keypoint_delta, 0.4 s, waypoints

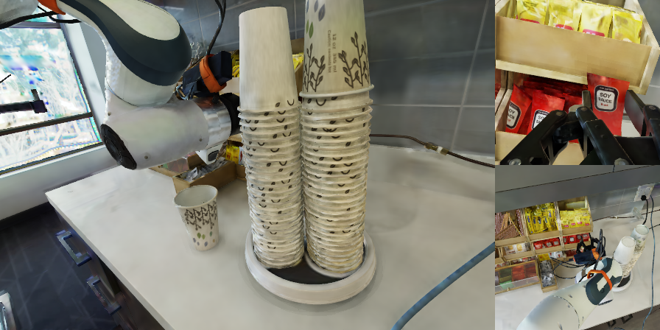R 53 87 554, 71 2 70, 69 -20 -69, 39. Camera 341, -4 38 92, 99 11 0

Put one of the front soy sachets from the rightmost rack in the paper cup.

R491506497501503496489508511
